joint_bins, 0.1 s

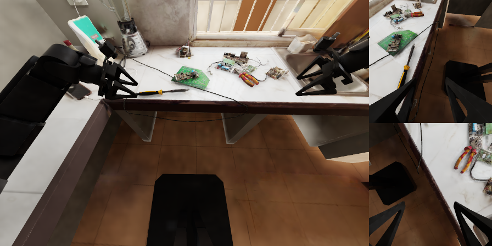R joints -57 70 51 -82 -87 51 76, 538 -392 146, 21 37 -91, 87 -50 0, 100. L joints 38 -53 -29 97 85 -51 -68, 511 213 150, 16 -75 -64, -98 -21 0, 60. Torso joints 60. Base. Camera 220 27 402, 51 2 -86, 1 -100 -1

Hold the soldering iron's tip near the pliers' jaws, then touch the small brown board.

128 128 128 128 128 128 128 253 128 128 128 128 128 128 128 153 128 132 128 128
